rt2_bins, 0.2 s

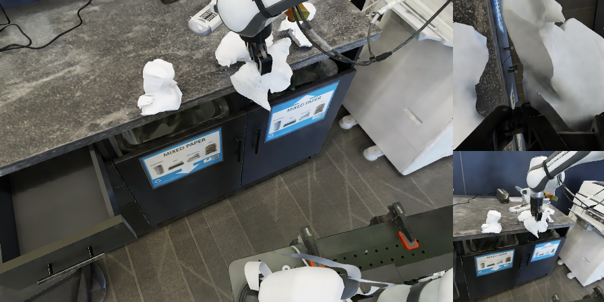R 595 153 92, -5 -16 -99, -99 -11 7, 45. Camera 25 351 685, 51 -10 -85, -19 -98 0

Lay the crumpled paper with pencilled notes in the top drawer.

0 118 147 126 136 132 116 240
